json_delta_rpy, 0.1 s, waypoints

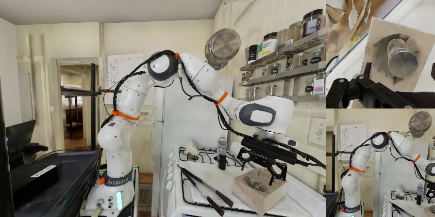R 581 -181 170, -6 10 -99, -46 88 11, 87. Camera 84 -505 483, 22 97 -8, 97 -22 5

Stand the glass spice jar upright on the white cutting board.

{"arm": {"position": {"x": -2.8, "y": 3.9, "z": -8.8}, "rotation": {"roll": 1.8, "pitch": 1.6, "yaw": 0.0}}}
